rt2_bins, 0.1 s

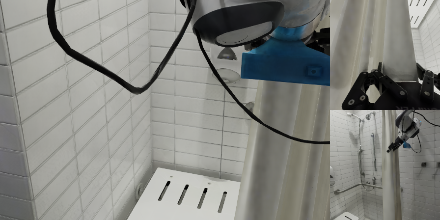R 691 -85 925, 74 25 -62, -33 94 -1, 75. Camera -18 -346 1156, 72 55 -43, 61 -80 0

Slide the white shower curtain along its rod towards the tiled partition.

0 123 139 128 128 128 128 154
